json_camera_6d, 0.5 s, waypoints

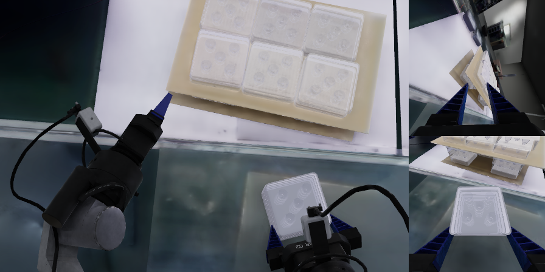R 181 163 1085, -18 -52 83, 97 -24 7, 103. L -76 -59 1052, 36 -74 57, 41 -43 -81, 47. Camera 1118, 0 -30 -96
{"right": {"position": [0.181, 0.163, 1.085], "rotation": [-0.162, -0.821, -0.548, 0.969, -0.236, 0.067], "gripper": 0.103}, "left": {"position": [-0.076, -0.059, 1.052], "rotation": [-0.838, -0.526, -0.143, 0.405, -0.426, -0.809], "gripper": 0.047}}

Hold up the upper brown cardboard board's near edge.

{"right": {"position": [0.180, 0.162, 1.086], "rotation": [-0.162, -0.821, -0.547, 0.969, -0.236, 0.067], "gripper": 0.083}, "left": {"position": [-0.062, -0.045, 1.102], "rotation": [-0.924, -0.364, 0.117, 0.095, -0.514, -0.852], "gripper": 0.029}}
